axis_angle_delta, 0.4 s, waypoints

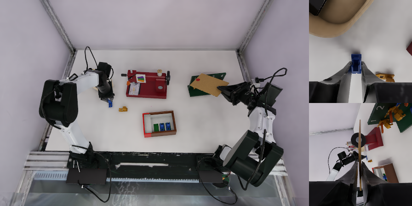R 294 -314 211, 80 51 -31, -21 -24 -95, 3. L 335 256 34, 25 6 -97, 19 -98 -1, 14. Camera -147 -22 874, 48 2 -88, 2 -100 -1

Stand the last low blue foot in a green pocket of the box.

right position: 0.0 0.0 -0.1; rotation: -0.34 -0.88 0.32 0.2; gripper: 0.0
left position: 1.0 -0.2 3.1; rotation: 0.07 -1.00 -0.01 2.9; gripper: 0.0
